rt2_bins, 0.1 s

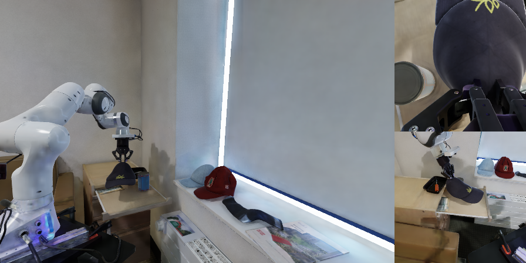R 610 209 148, -34 -33 -88, -69 73 -1, 17. Camera -386 -816 546, 89 44 -13, 45 -89 3

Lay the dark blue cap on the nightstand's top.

0 128 128 128 128 128 129 255
